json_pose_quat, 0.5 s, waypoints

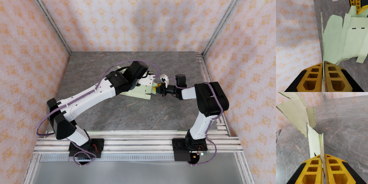R 361 -116 71, 32 89 -34, 83 -43 -35, 1. L 336 3 274, 77 -19 -60, -59 13 -80, 1. Camera -111 2 851, 49 0 -87, 0 -100 0
{"right": {"position": [0.361, -0.116, 0.071], "rotation": [0.414, -0.748, -0.335, -0.397], "gripper": 0.001}, "left": {"position": [0.336, 0.003, 0.274], "rotation": [0.271, -0.558, 0.700, -0.353], "gripper": 0.001}}

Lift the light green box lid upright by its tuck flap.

{"right": {"rotation": [0.413, -0.747, -0.336, -0.399], "gripper": 0.000}, "left": {"position": [0.334, 0.004, 0.272], "rotation": [0.270, -0.555, 0.707, -0.346], "gripper": 0.000}}
